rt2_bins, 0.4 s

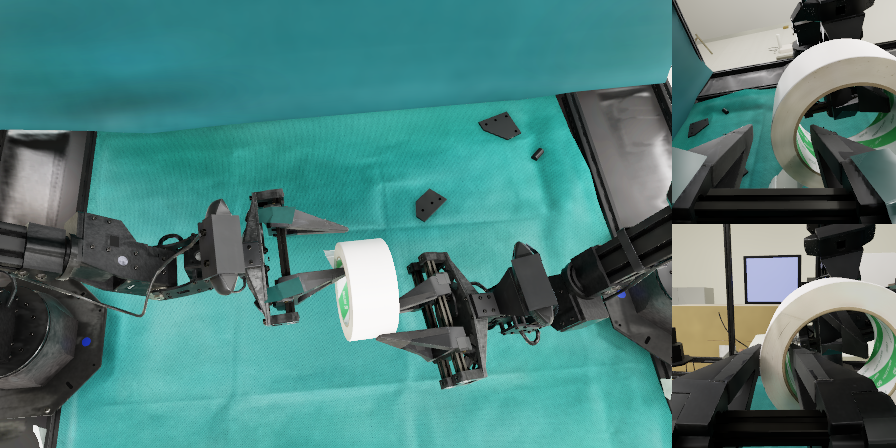R -57 -26 207, -12 92 37, 99 13 0, 19. L 33 14 216, 8 -99 -8, -98 -6 -21, 41. Camera -195 28 780, 42 -1 -91, -8 -100 -2

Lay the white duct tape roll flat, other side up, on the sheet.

0 128 128 128 128 128 128 255 128 126 128 128 128 129 255
